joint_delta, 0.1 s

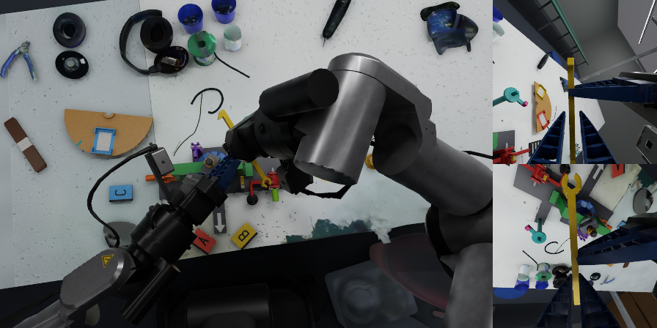R joints -54 -48 30 -115 -69 91 123, 400 -57 279, 22 38 -90, -53 82 21, 8. L joints -13 37 -51 -124 -32 21 -32, 364 -57 260, 71 -69 -11, -22 -37 90, 19. Camera 241 -57 859, 17 -2 -99, -11 -99 0

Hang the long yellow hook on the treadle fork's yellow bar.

R500500500500500500500492 L493494497509502502501499
